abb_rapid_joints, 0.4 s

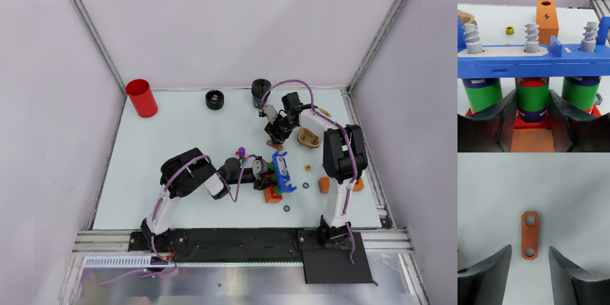R joints 14 116 84 -36 -20 -41, 421 -161 59, 26 42 -87, 86 -51 1, 46. L joints -53 125 44 77 32 2, 226 -134 76, 9 -99 -4, -100 -9 0, 36. Camera -183 30 969, 51 1 -86, 0 -100 -2
T_ROB_R: MoveAbsJ [13.8,116.4,84.4,-36.0,-20.3,-41.1], vmax, fine, tool0;
T_ROB_R: g_MoveTo 46.0;
T_ROB_L: MoveAbsJ [-53.1,124.6,44.5,76.6,32.1,1.7], vmax, fine, tool0;
T_ROB_L: g_MoveTo 36.0;

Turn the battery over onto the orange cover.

T_ROB_R: g_MoveTo 46.1;
T_ROB_L: MoveAbsJ [-52.2,124.4,41.3,79.0,33.9,1.9], vmax, fine, tool0;
T_ROB_L: g_MoveTo 33.3;
